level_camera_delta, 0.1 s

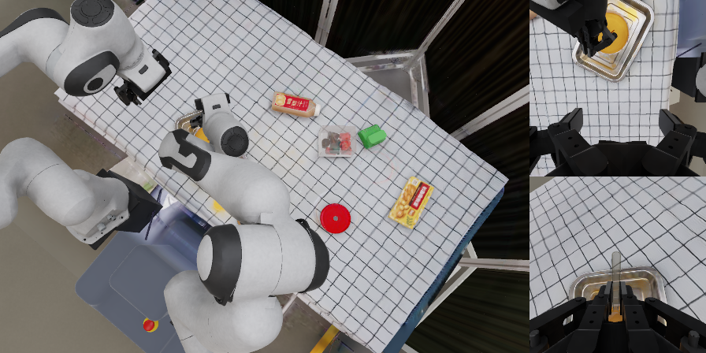R -182 1081 398, -34 80 50, 93 21 30, 8. L -296 887 398, -1 100 1, -67 0 -75, 85. Camera 1202, 0 98 19, 100 0 0

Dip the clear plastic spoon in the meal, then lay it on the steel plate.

R502510495500500500492 L500500500
